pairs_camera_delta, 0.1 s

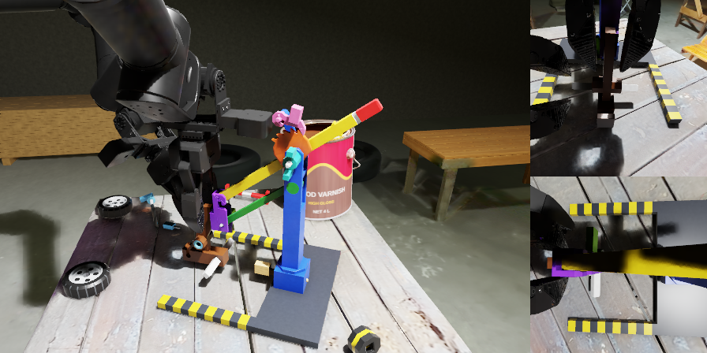R -111 83 702, 2 90 43, -30 41 -86, 29. L -108 87 768, 58 81 -12, -67 56 49, 30. Camera 467, 0 -91 -41

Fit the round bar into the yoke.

R: position x=+2 y=-3 z=+0 rotation rx=+0.2 ry=+0.2 rz=-0.1 grip=+1 | L: position x=+0 y=+0 z=+0 grip=+1
